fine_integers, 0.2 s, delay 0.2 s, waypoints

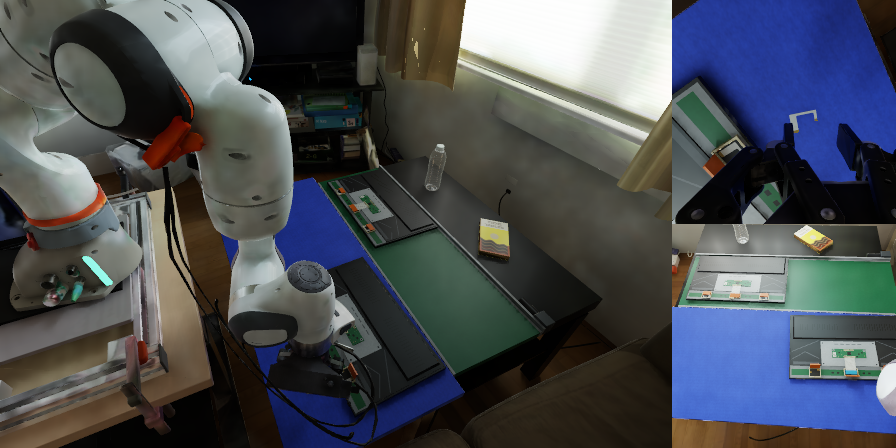R 331 -285 80, -5 -1 -100, -84 53 3, 42. Camera 236 -642 856, 30 69 -66, 92 -40 0
33147,-28476,7972,14943,-27118,-207,4234

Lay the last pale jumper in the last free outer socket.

33471,-28024,6135,17442,-26170,-4,4207
